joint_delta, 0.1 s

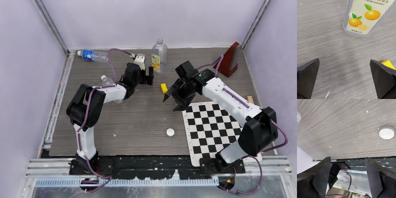R joints 32 87 75 -57 -10 72, 246 -71 166, 20 34 -92, -56 -73 -40, 59. L joints -29 113 65 24 -7 -10, 476 52 88, 84 -35 -41, -33 -94 12, 88. Camera -178 5 949, 50 3 -87, 0 -100 -3

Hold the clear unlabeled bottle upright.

R480433528583521799501 L543421606093469335501
